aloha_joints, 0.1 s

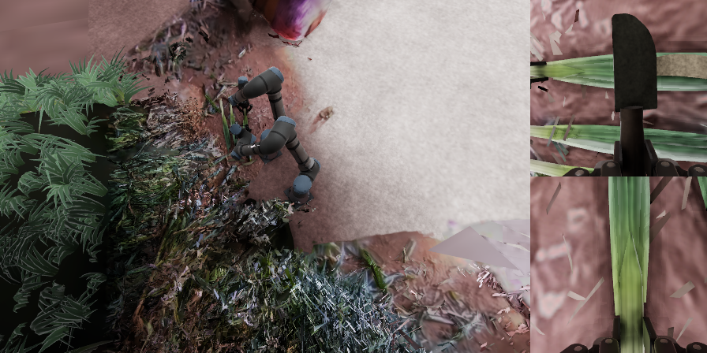R joints -174 -112 -122 -53 101 -146, -33 -630 30, 17 30 -94, 87 -49 0, 23. L joints -150 -123 -106 -22 66 -214, 122 -486 94, -20 -46 -86, 45 74 -50, 22. Camera 555 643 1993, -20 -33 -92, -85 52 0
[-2.623, -2.154, -1.849, -0.376, 1.155, -3.732, 0.25, -3.038, -1.963, -2.121, -0.917, 1.770, -2.546, 0.26]

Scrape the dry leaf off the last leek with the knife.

[-2.704, -2.247, -1.717, -0.387, 1.182, -3.814, 0.00, -3.038, -1.963, -2.121, -0.917, 1.770, -2.546, 0.00]
